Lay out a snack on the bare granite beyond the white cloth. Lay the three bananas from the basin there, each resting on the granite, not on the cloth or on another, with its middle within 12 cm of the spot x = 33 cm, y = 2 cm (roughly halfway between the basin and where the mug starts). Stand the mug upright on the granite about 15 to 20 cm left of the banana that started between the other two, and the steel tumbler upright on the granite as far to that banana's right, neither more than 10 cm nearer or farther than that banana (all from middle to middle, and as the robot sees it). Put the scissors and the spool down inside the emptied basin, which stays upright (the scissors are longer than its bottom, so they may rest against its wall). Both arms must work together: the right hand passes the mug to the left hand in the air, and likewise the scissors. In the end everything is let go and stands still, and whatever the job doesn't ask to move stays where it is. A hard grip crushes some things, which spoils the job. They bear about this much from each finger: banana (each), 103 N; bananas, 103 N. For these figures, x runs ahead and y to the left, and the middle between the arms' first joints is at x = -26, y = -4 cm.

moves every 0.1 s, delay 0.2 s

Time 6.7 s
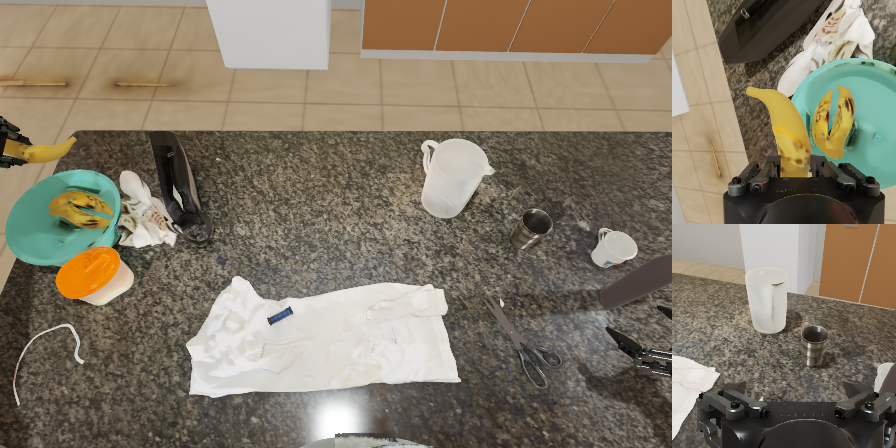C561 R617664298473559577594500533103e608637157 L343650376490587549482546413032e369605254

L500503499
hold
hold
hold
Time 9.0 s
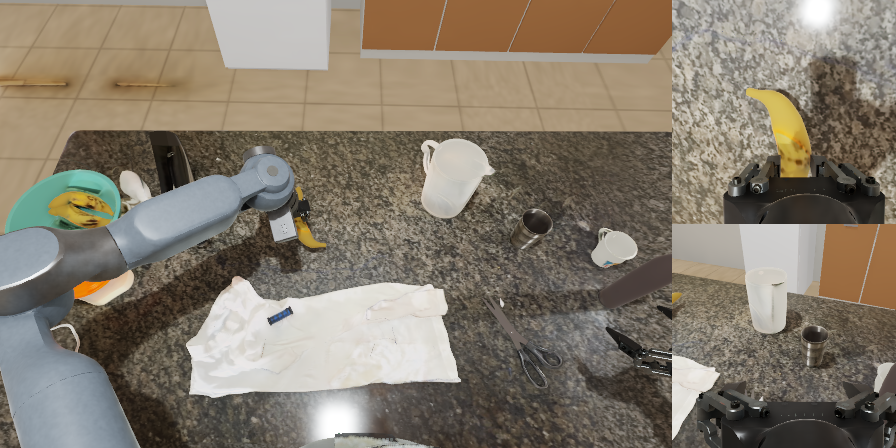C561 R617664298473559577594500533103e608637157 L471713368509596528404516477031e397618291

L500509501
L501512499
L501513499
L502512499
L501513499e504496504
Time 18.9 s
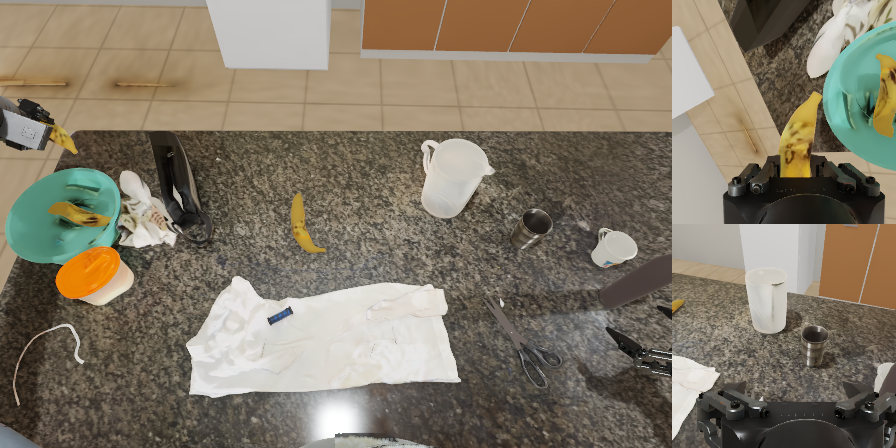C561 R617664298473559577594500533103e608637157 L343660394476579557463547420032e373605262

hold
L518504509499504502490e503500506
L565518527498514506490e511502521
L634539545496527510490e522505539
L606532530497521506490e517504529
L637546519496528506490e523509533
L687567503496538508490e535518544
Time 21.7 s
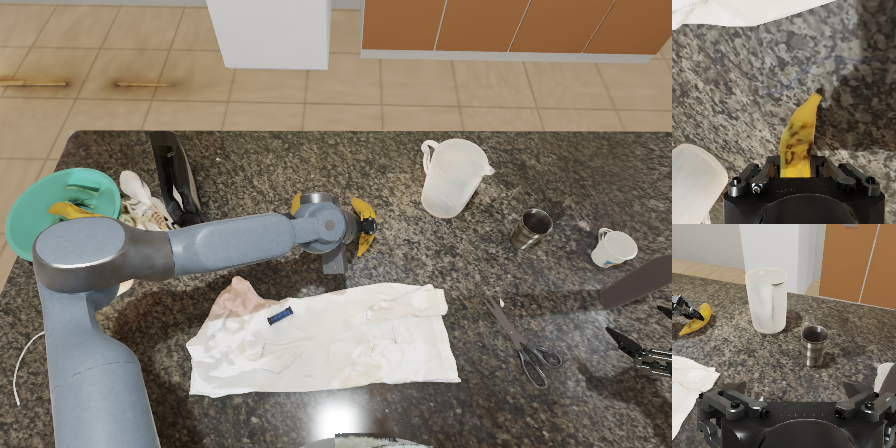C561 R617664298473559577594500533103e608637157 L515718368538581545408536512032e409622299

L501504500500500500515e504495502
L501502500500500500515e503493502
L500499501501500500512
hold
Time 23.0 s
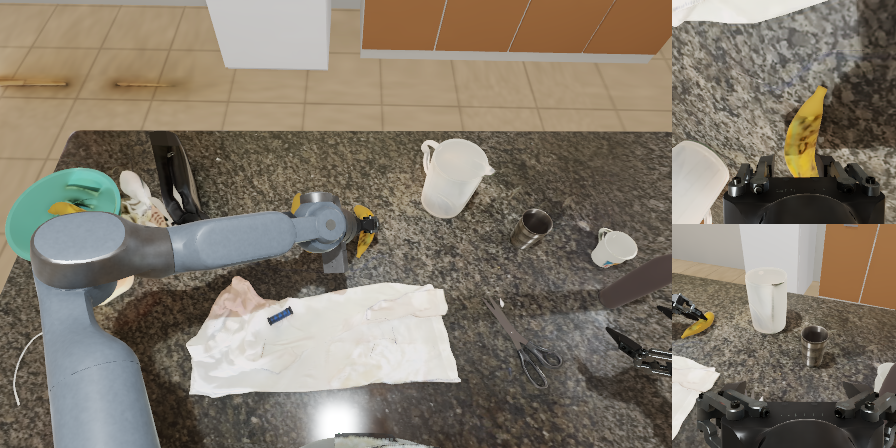C561 R617664298473559577594500533103e608637157 L515715368538581545408536512045e410619300

L501483501
L501485499
L500490500
L500496501
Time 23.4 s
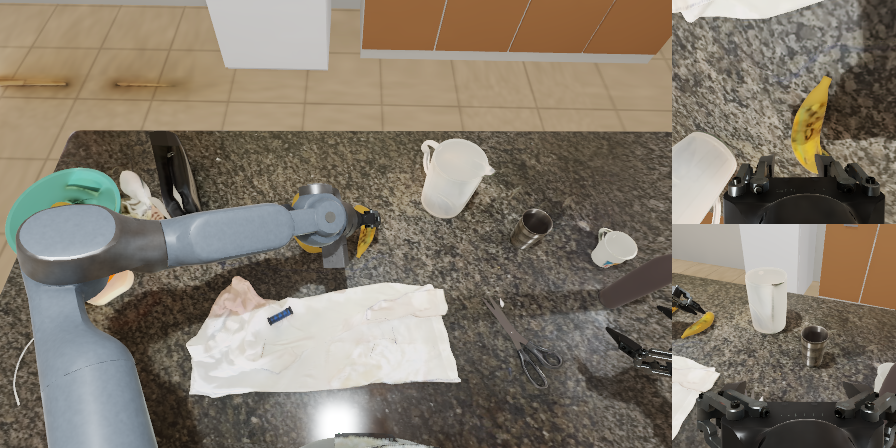C561 R617664298473559577594500533103e608637157 L515709368538581545408536512045e409615299

hold
hold
L474493520500494502500e493497496
L402476566501478507500e473491484
L414477560502480505500e476492486
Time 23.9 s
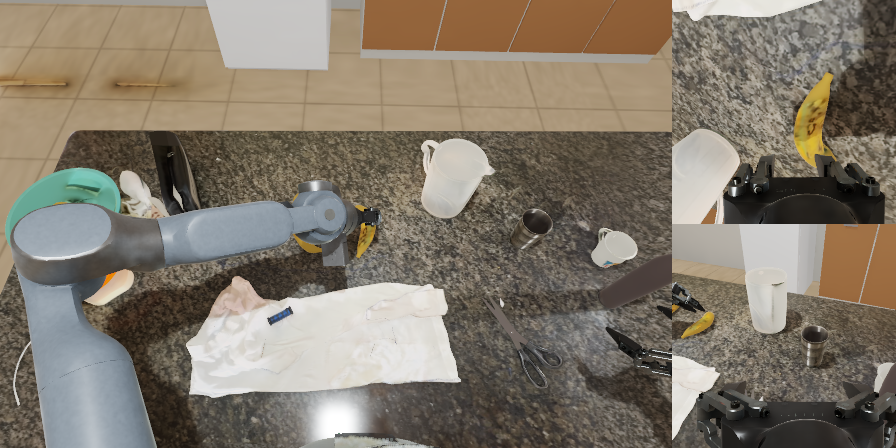C561 R617664298473559577594500533103e608637157 L512708369536582545407536510045e407613298

L360460572502470506500e465490475
L403473541499480504500e477494483
L325448553501464504500e461489467
L390469523499478502500e477494479
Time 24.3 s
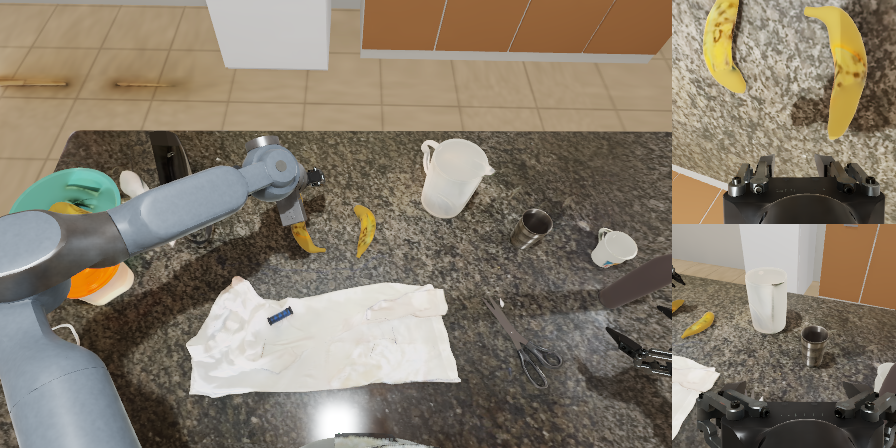C561 R617664298473559577594500533103e608637157 L471697392513583553406528481045e398610292

L324450517500465502500e464492463
L398473499497480500500e481496479
L365462490500474499500e474496469
L401475480497480498500e482498477
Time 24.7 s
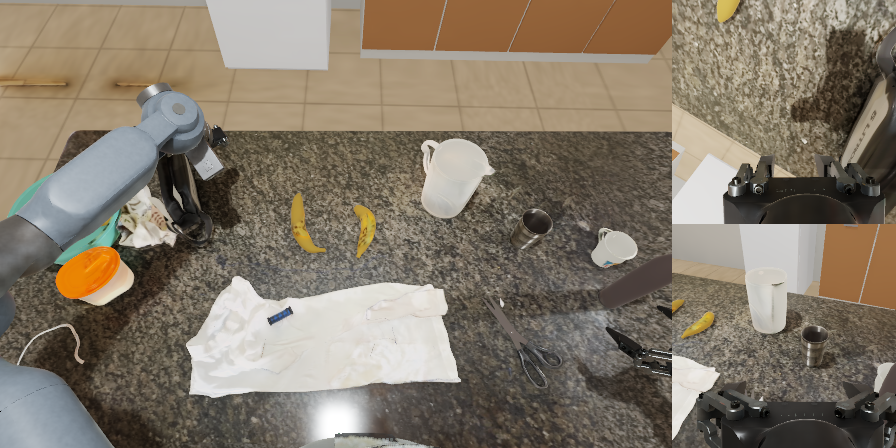C561 R617664298473559577594500533103e608637157 L414682401489585552420523445045e386607281

L431481488500486499500e488498484
L488495499
L507500502
L502500501
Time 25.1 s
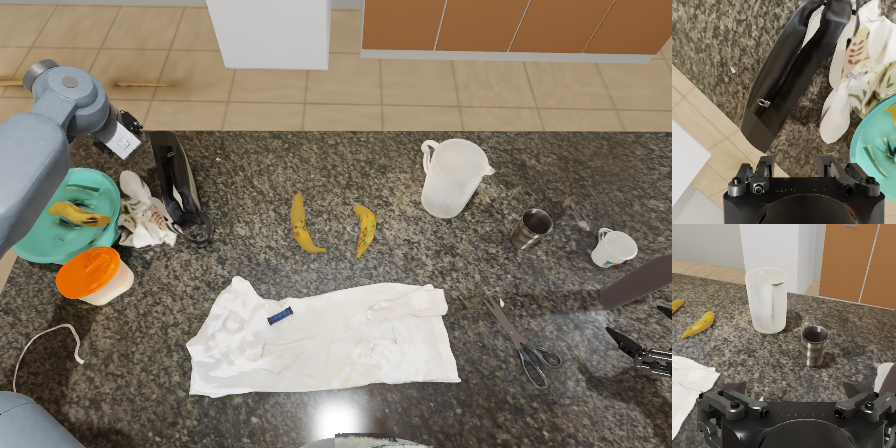C561 R617664298473559577594500533103e608637157 L380673396479586547435523428045e379606272

L502500501
L502500501
hold
hold
hold
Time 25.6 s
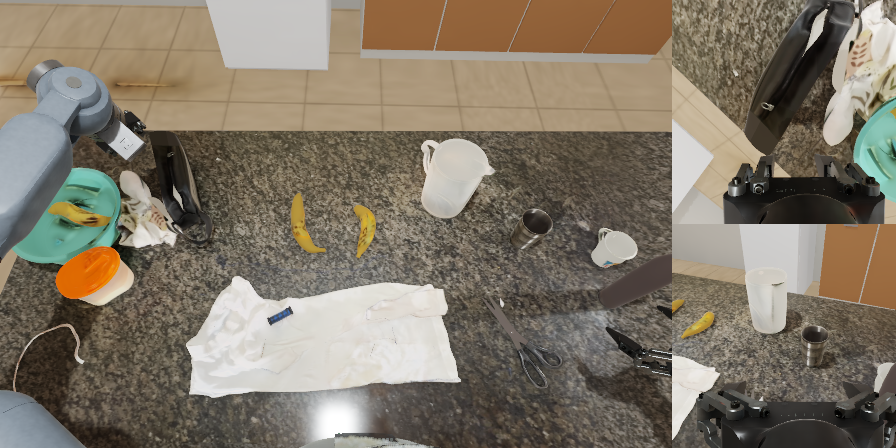C561 R617664298473559577594500533103e608637157 L381673396479586547434524428045e379607272

hold
L486510497498497500500e500504501
L450537487494489500500e500514502
L408568468490479501500e499526501
L383584447488474503500e498533498
L391575438488476504500e498531496
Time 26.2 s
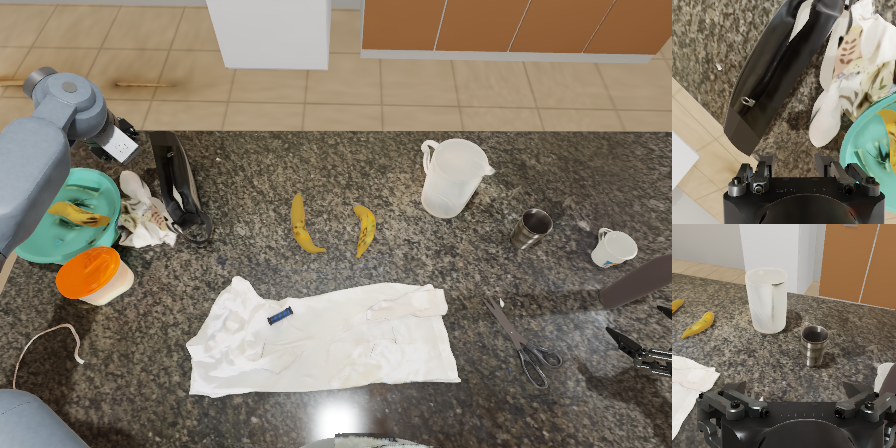C561 R617664298473559577594500533103e608637157 L370683393475588541441520421045e379610273

L424549450491483503500e499521497
L467519477497492501500e500509499
L492503496
hold
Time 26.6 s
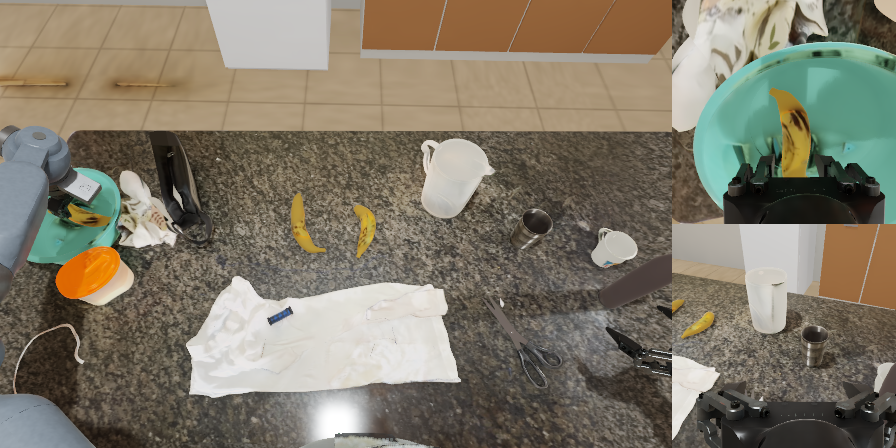C561 R617664298473559577594500533103e608637157 L333708373463591519465505406045e379620272

hold
hold
L498505501
L497511502
L497515502
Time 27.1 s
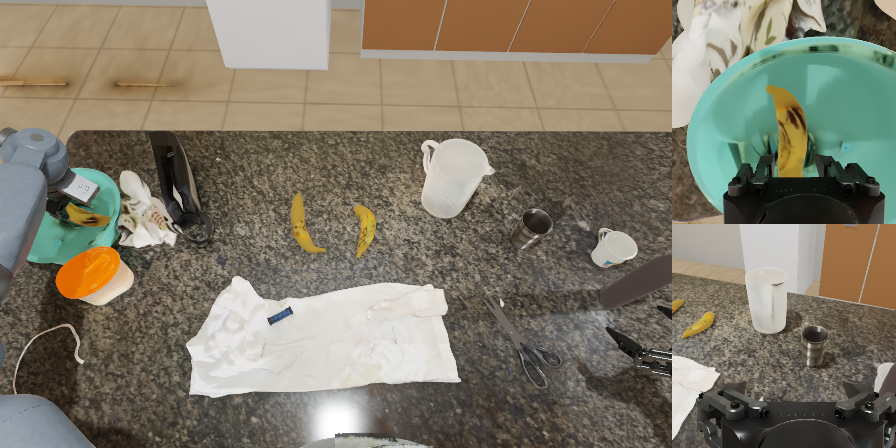C561 R617664298473559577594500533103e608637157 L333708374463591520465506406045e379621273

L497516501499499500500
L497516500
L498516500
L499516499500499501500e506499507
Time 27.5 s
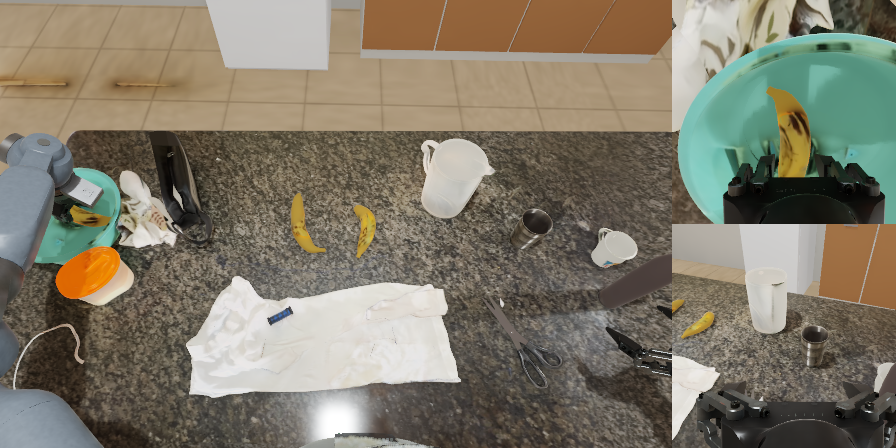C561 R617664298473559577594500533103e608637157 L332714375463591519466506406045e381623275

L499516499e506499508
L498510500
L499506500
L499504499499499500475
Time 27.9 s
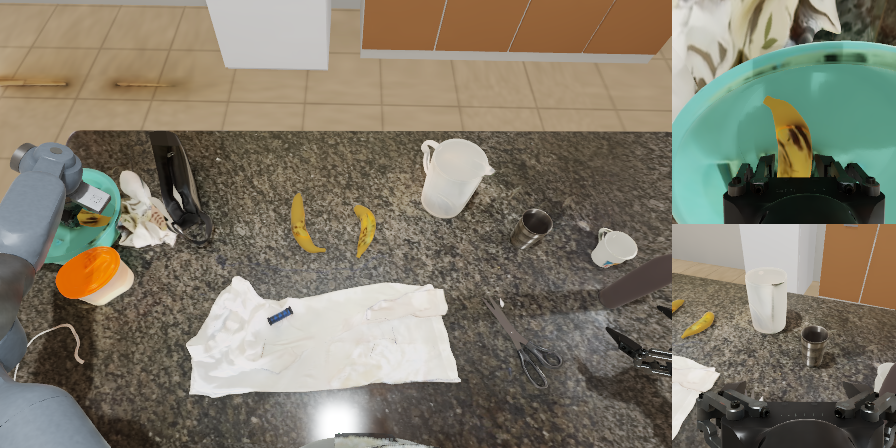C561 R617664298473559577594500533103e608637157 L332720375463591519467506406045e383623277

L500502500499499500475
L500501500500500500482
L500501499500500500489
L500501499500500500489
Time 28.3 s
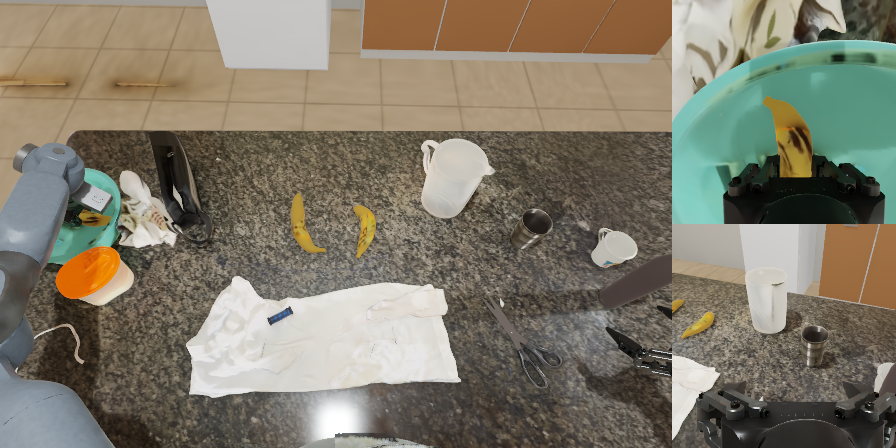C561 R617664298473559577594500533103e608637157 L332721375462591519468506406032e384624279

L500501499500500500489
L500495499
L500489499
L500484500
L500482501e498487499
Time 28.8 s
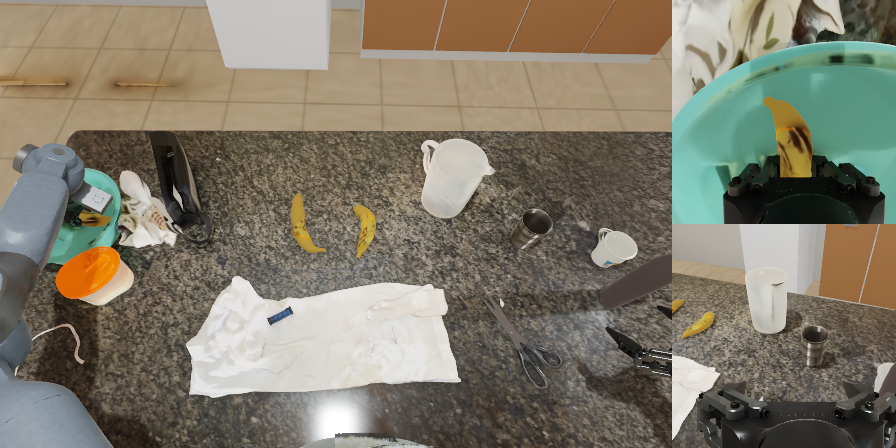C561 R617664298473559577594500533103e608637157 L332720375462591518467506406032e383623278

L499483501e498486500
L498482501
L498489500
L499496501
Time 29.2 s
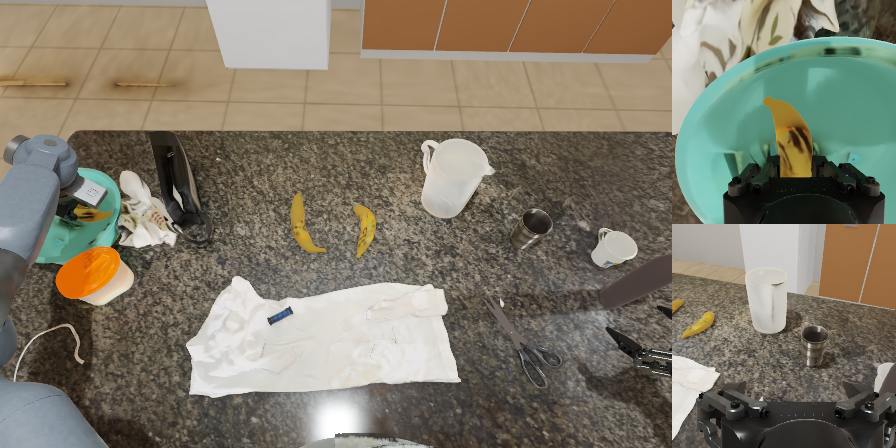C561 R617664298473559577594500533103e608637157 L333714375463591519467506406032e382619277

hold
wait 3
L500484504500501502490e499495500
L503444515502501507490e497483497
L508395528507502513490e494471492
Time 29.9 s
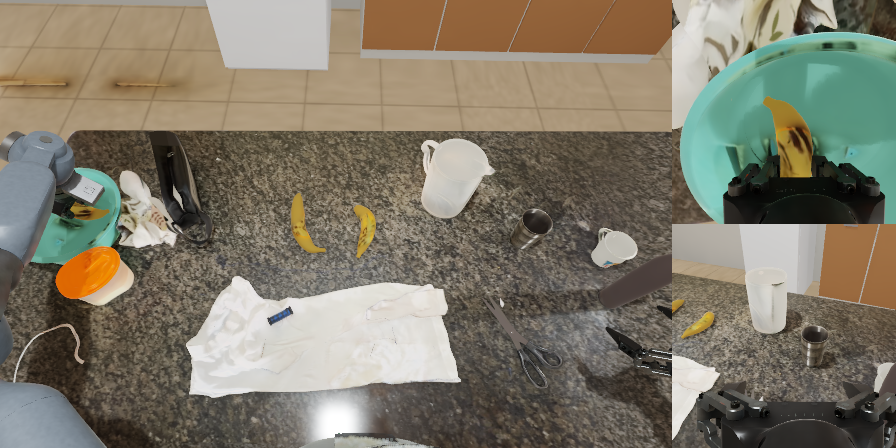C561 R617664298473559577594500533103e608637157 L332712375462591518467505406032e382617276

L512363531512501517490e492465488
L513365521513500516490e493469487
L511404510510500510490e495479490
L506459503505500504490e498491495
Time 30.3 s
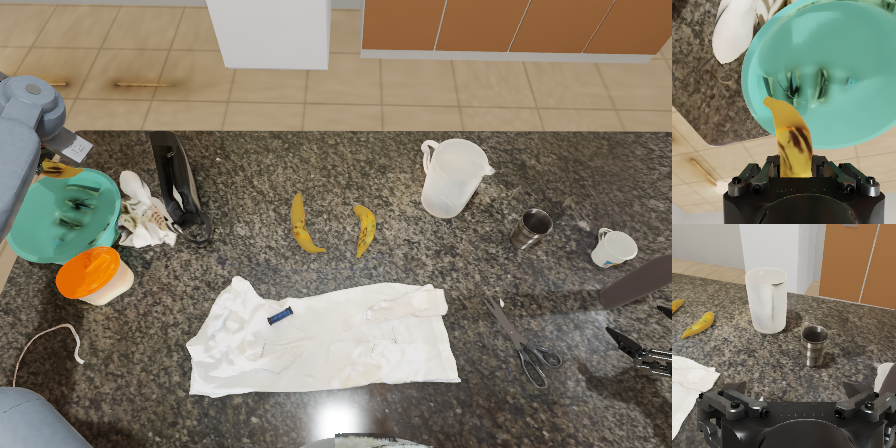C561 R617664298473559577594500533103e608637157 L333669383444579526466507406032e380608274

L500492499
hold
hold
hold
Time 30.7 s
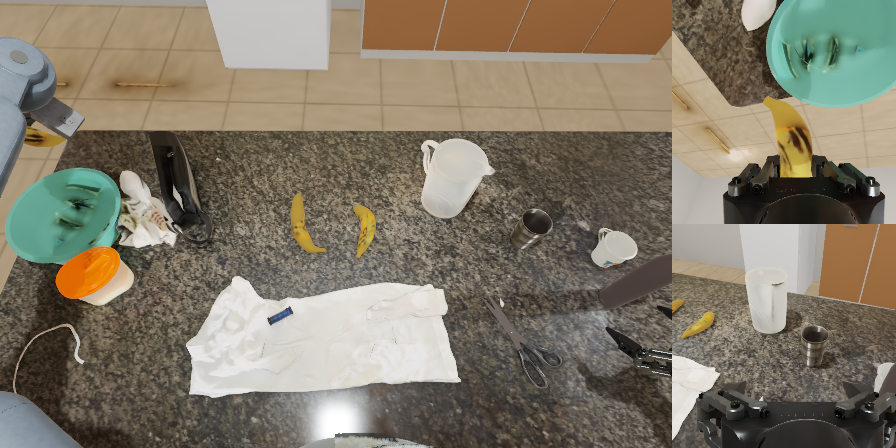C561 R617664298473559577594500533103e608637157 L335652385439573531466511407032e379604273

L519506510499504500490e503501505
L575525534497516501490e514504519
L653554554493532500490e528510536
L621542538494525499490e522508528
L647557520493529498490e528513530
L700584496490538496490e539521538
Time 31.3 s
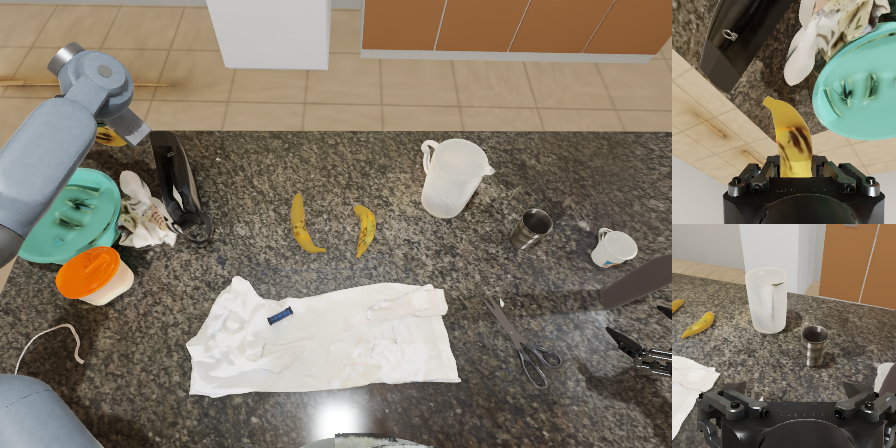C561 R617664298473559577594500533103e608637157 L371665398449575541443506418032e386606280

L671571492490533496490e535517533
L660566459489531495490e535520527
L662569432489532493490e538525524
L638556440490527493490e533520521
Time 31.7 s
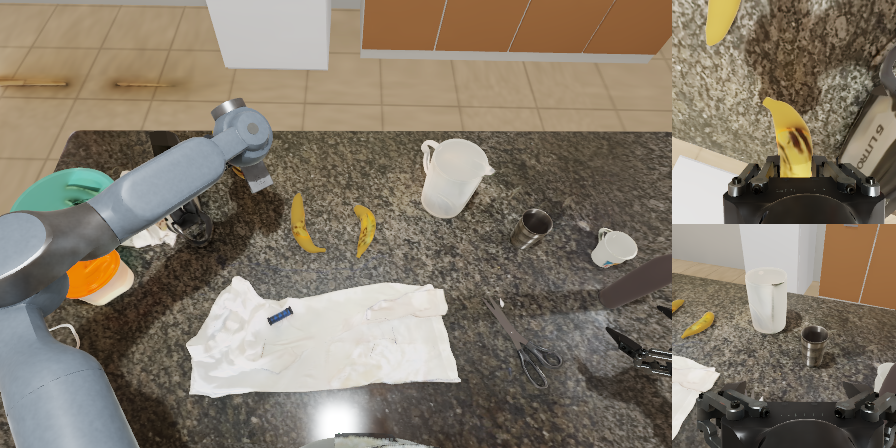C561 R617664298473559577594500533103e608637157 L435691397472583549414501449032e399612293

L594536440492520495490e524515512
L559522457495512497490e516511507
L549517465495510497490e514509506
L510503492
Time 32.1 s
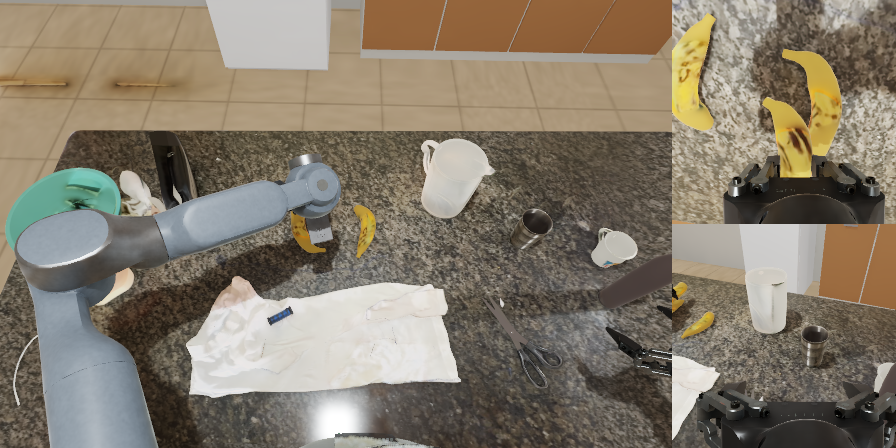C561 R617664298473559577594500533103e608637157 L483711374495590544402504480032e409619299

L497498503
L500499501
hold
hold
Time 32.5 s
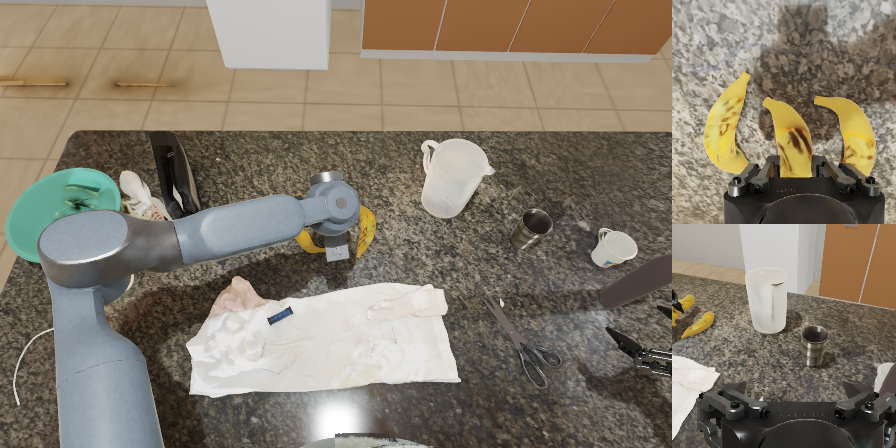C561 R617664298473559577594500533103e608637157 L491713368499591541401505485032e412621301

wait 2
L500504500
L500509500
L500513499
L500514499e504494503
L502513499e506492503
L501510500
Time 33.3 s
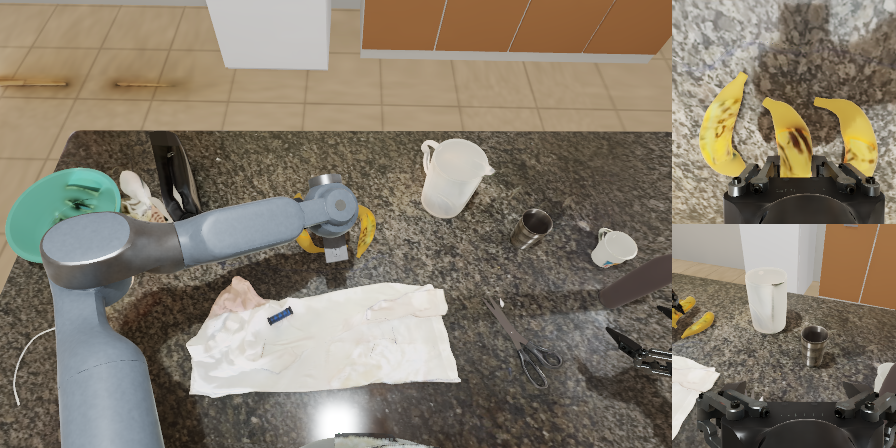C561 R617664298473559577594500533103e608637157 L490717368499591541401506485032e413622301

L501508500
L501508499
L501506499500501500515
L501503499500501500515e503495502
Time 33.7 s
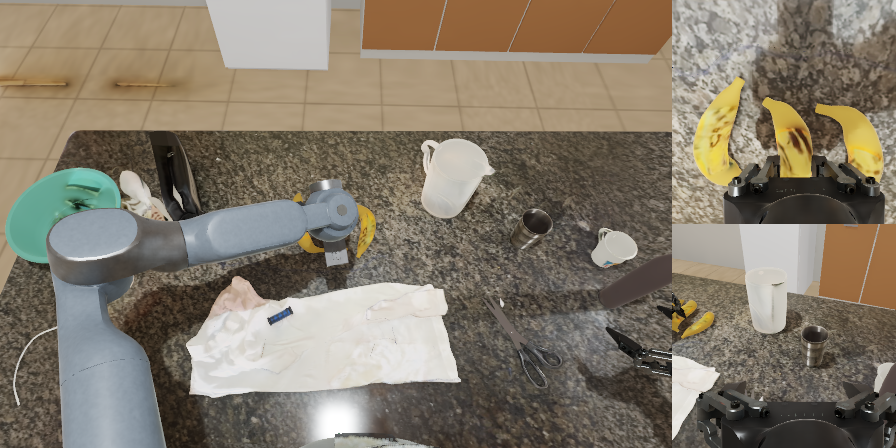C561 R617664298473559577594500533103e608637157 L490720369499591541401506485032e414621301

L501501499500500500511e503494502
hold
L502502498
L501502498
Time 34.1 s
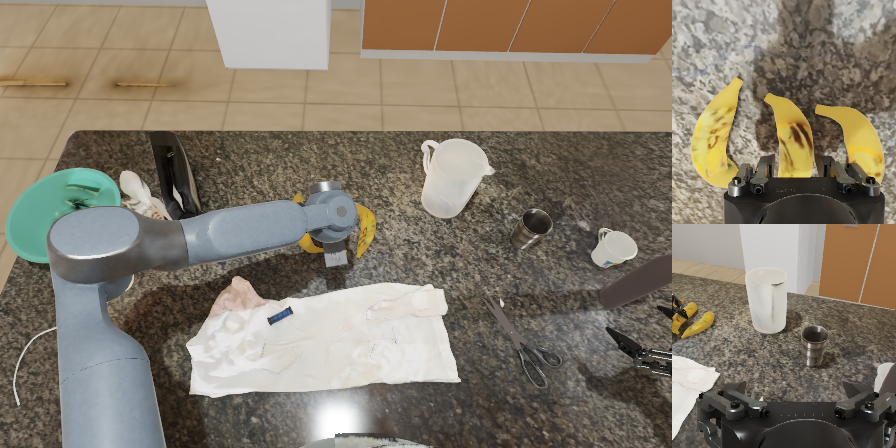C561 R617664298473559577594500533103e608637157 L490721369499591542401506485045e414620302

L501502498
L501495499
L501488499
L501484500
L500483501
L499484501
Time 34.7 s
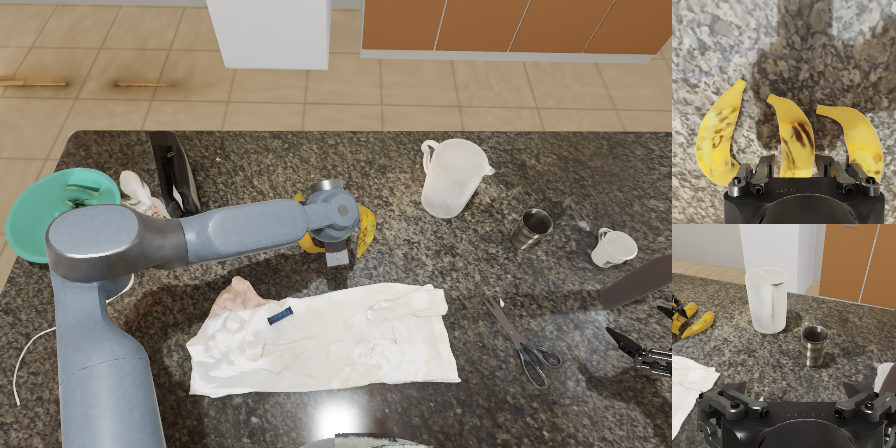C561 R617664298473559577594500533103e608637157 L491719368499591541401506485045e414618302

L499483501
L499483501
L499483501
L499490501
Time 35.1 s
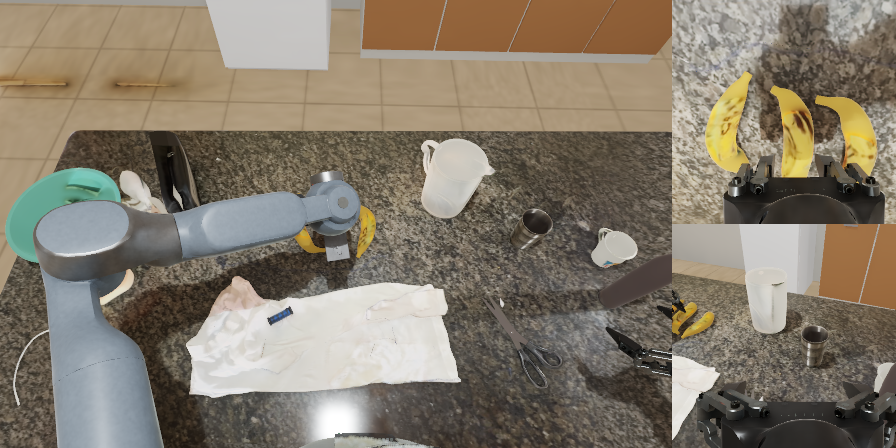C561 R617664298473559577594500533103e608637157 L491712368499591541401506485045e414616301

L499496501
hold
hold
hold
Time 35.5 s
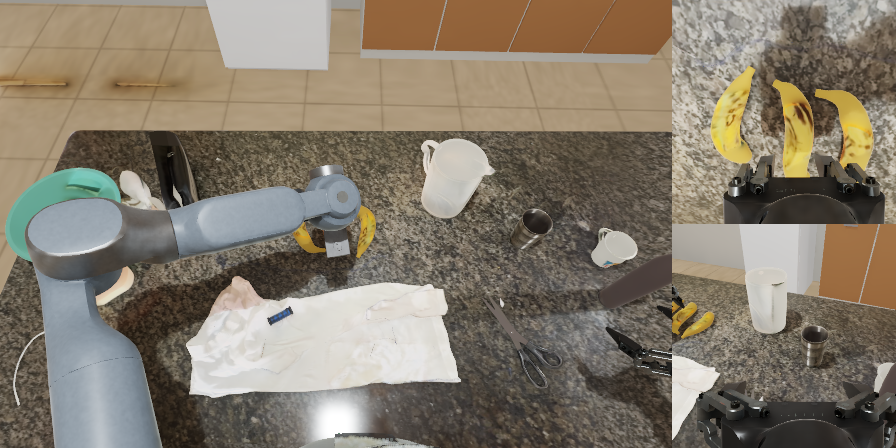C561 R617664298473559577594500533103e608637157 L491709368499591542401506485045e413614301

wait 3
L499498502501502501500e499497499
L498493506505508502500e495490497
L497488509509515503500e489480494
L495485505511522505500e484472490
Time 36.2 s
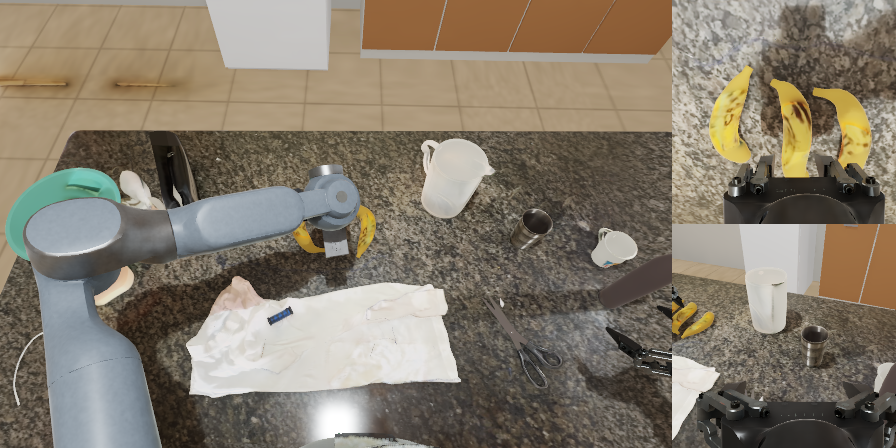C561 R617664298473559577594500533103e608637157 L491708369500590543401505488045e412612301

L494485496510528507500e481465486
L491489481507531508500e479461481
L486496465503533510500e477460477
L480505447498533511500e477461473
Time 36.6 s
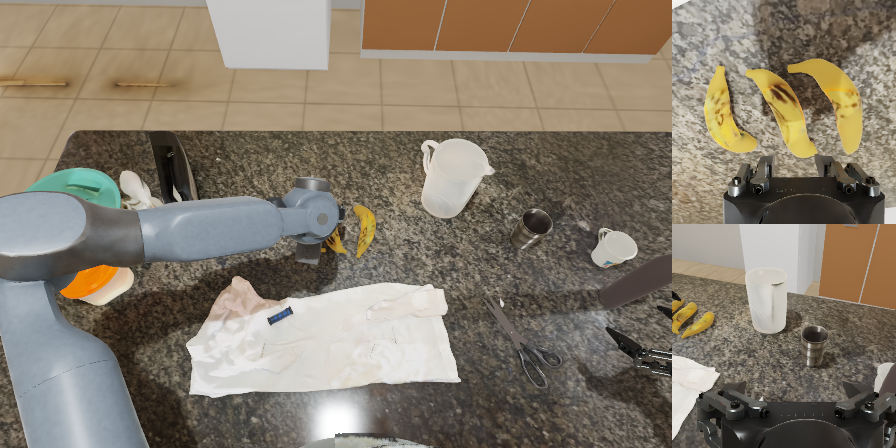C561 R617664298473559577594500533103e608637157 L488702371510583554403497523045e406601296

L474512433494531511500e477464470
L469515422490529511500e478468468
L466516417488524510500e480473468
L467514420487520508500e483478470
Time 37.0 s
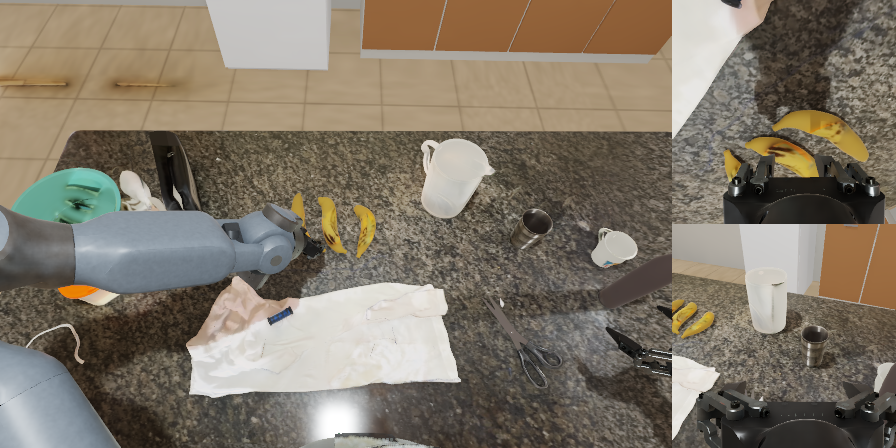C561 R617664298473559577594500533103e608637157 L479705349521587544425485565045e396586285

L471511428487516507500e486483474
L478507446490511505500e490489481
L488503467494506503500e494494489
L495501486e498498495
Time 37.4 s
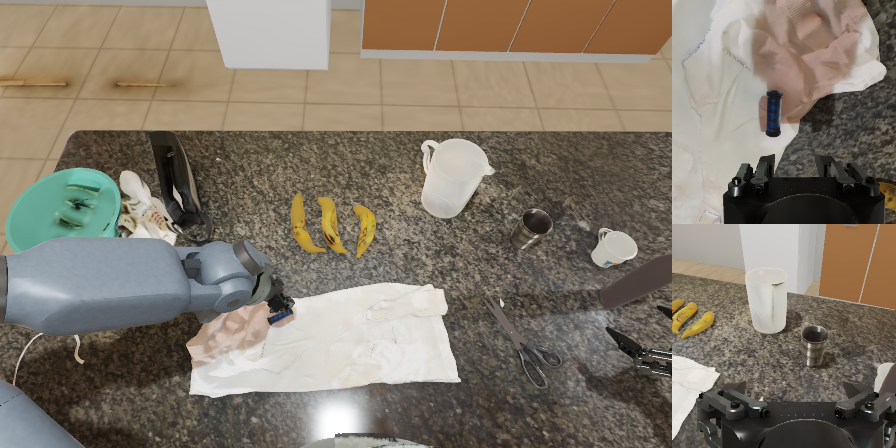C561 R617664298473559577594500533103e608637157 L466710319519596522447491585045e390578274

L499500497
hold
hold
hold
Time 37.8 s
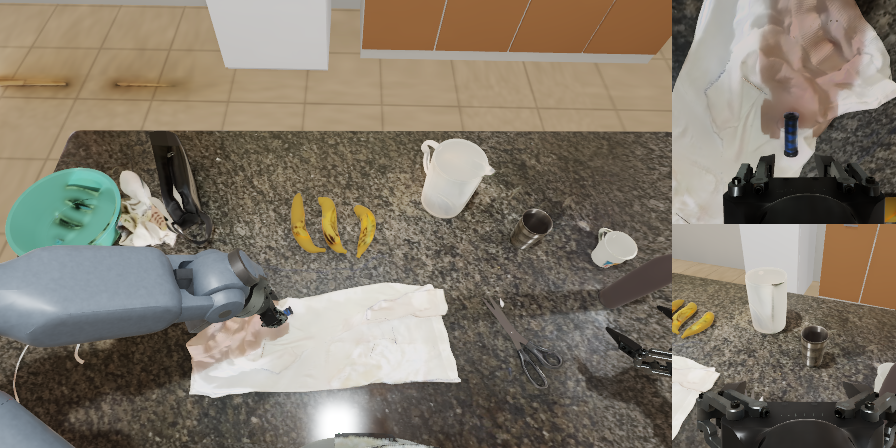C561 R617664298473559577594500533103e608637157 L464710313518597518450493587045e389577272

L499507499500500500491
L498513499500500500491
L498516498500499500493e512497512
L498516499e516494514
L497516499
L497516500
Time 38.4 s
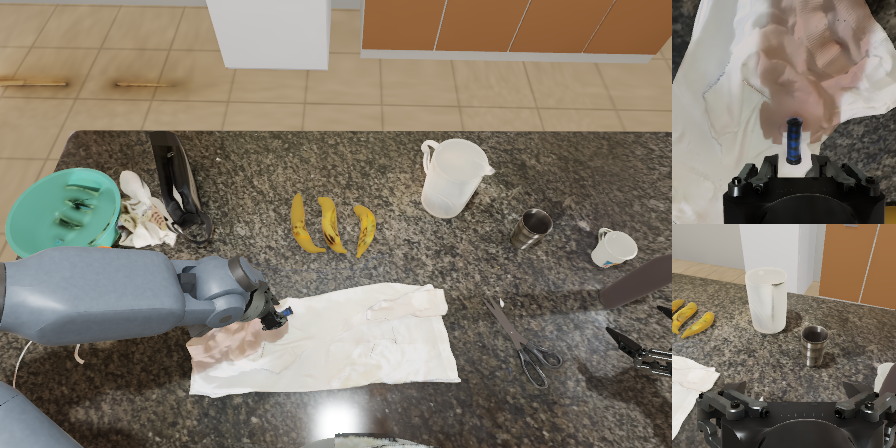C561 R617664298473559577594500533103e608637157 L464715312519596518450494586037e390577274

L498512500
L499509500
L500505501500500500470e506498505
L500502500500500500470e506497503
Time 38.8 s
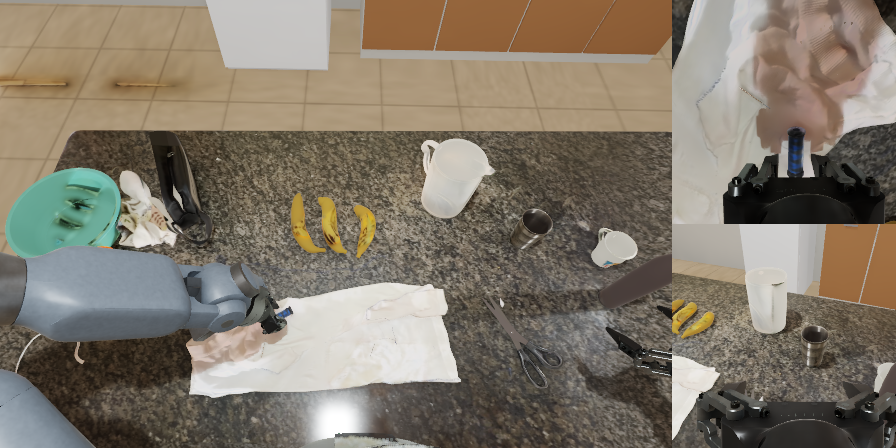C561 R617664298473559577594500533103e608637157 L463720312519597518450494586037e393578278

L499500501500500501480
L500500500500500500488
L500500501500501500488
L500500501500500500488
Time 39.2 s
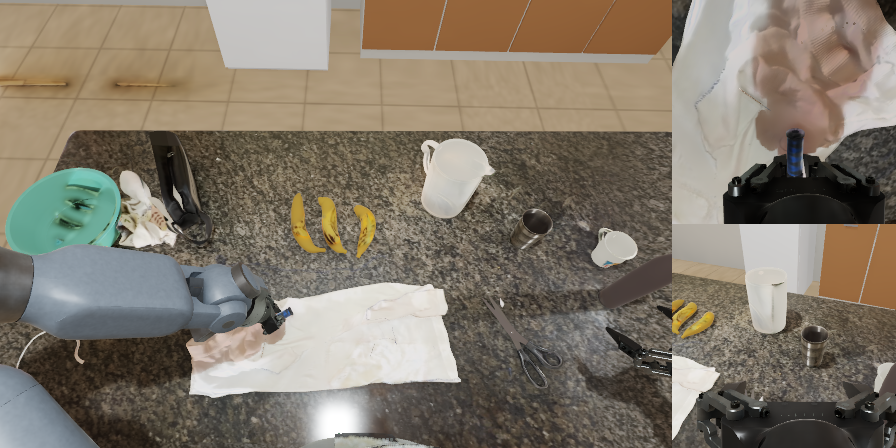C561 R617664298473559577594500533103e608637157 L463721312518597518450494586019e394578279

L499494501
L500488500
L501485499
L501485498
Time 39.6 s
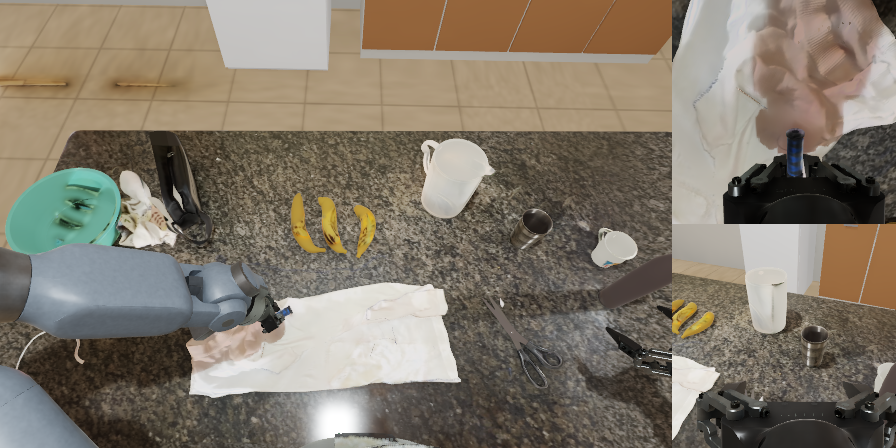C561 R617664298473559577594500533103e608637157 L463719313518597518450493586019e394577278

L501491499
L501497499e504494500
Le505495501
hold
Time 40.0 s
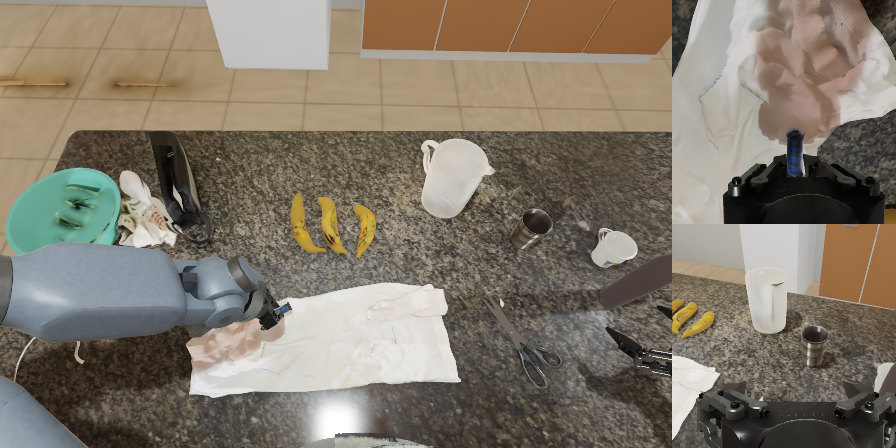C561 R617664298473559577594500533103e608637157 L463715313518597518449493586019e393574275

hold
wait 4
L501498512502498499490e498502500
L504489545508489495490e492509498
L501474589516477490490e483519495
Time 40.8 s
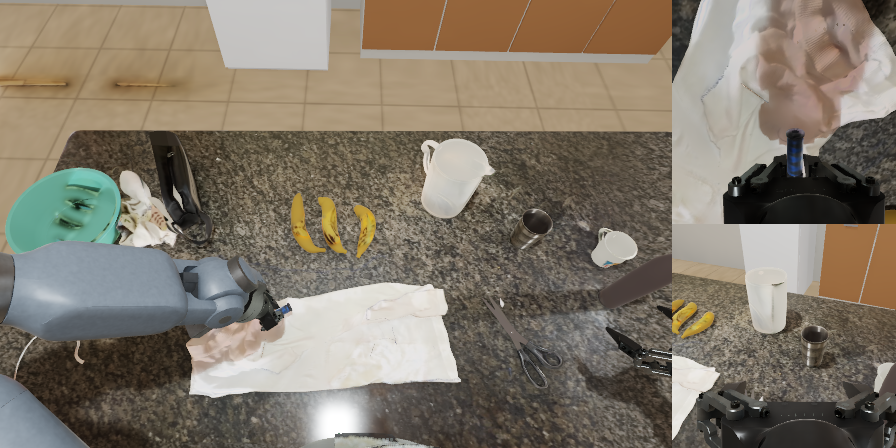C561 R617664298473559577594500533103e608637157 L463715313518597518449493586019e394574275

L485458625521466486490e476528492
L454442643523455484490e472534488
L460461590514470490490e483522492
L434458582513466489490e482523489
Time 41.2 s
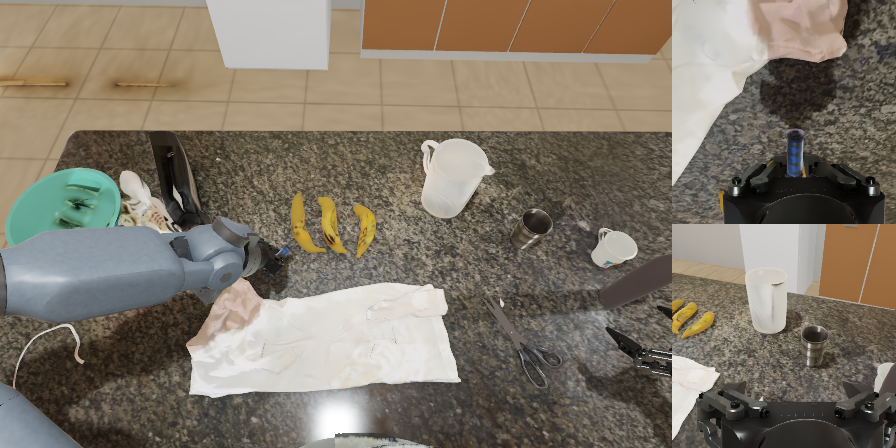C561 R617664298473559577594500533103e608637157 L461702350520586547420487558019e387581273

L387445591514448483490e475533482
L407458565510462489490e482523485
L393467540507461489490e484522484
L356470523506448483490e481528478
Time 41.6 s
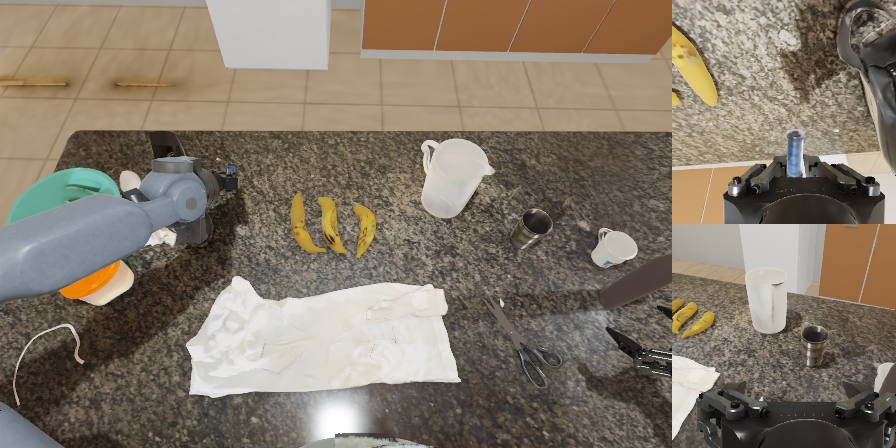C561 R617664298473559577594500533103e608637157 L429682386501572569400498503019e379592267

L386477514505463489490e485519481
L399490491502467488490e488516482
L393494475501461484490e488517480
L384495466501461486490e487517477
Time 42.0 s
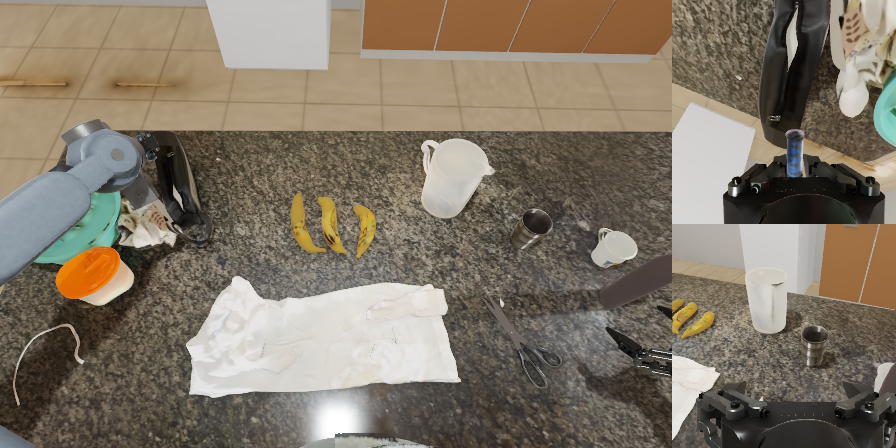C561 R617664298473559577594500533103e608637157 L386673394475570567415517450019e372600260

L434501474500477491490e493510487
L475500490500491496490e498504496
L494500498
L498501499
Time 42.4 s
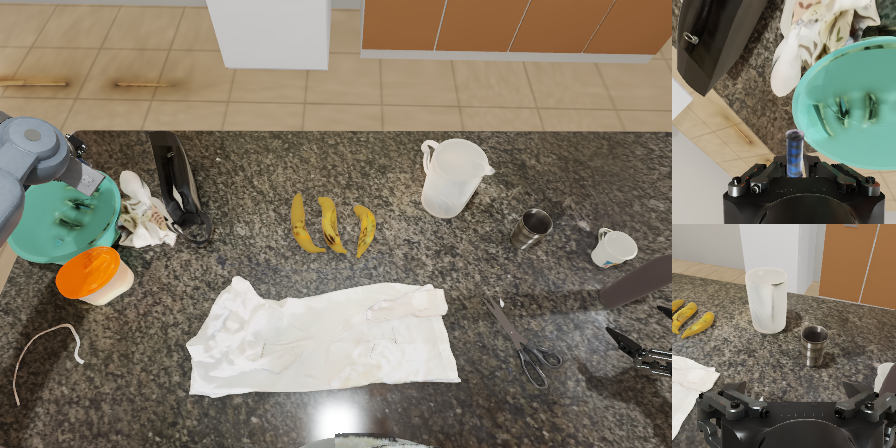C561 R617664298473559577594500533103e608637157 L352671384462575554446529421019e369605254

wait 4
L497509499499497497490e501502504
L492531497497491491490e504508513
L486557494494483485490e509516522
L483576487492477482490e512524528
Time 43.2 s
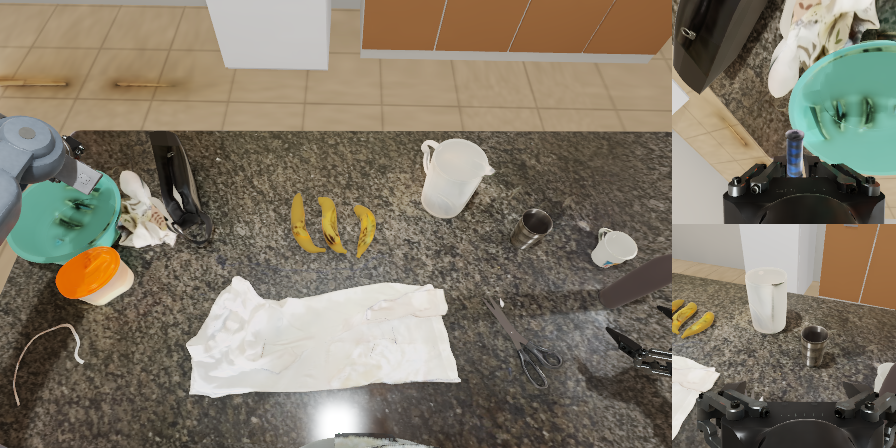C561 R617664298473559577594500533103e608637157 L351675383463578551451531418019e370607255

L483581482492475481490e513529526
L487573479493478484490e511528520
L490548484495485490490e508520512
L494519493498493496490e504509505
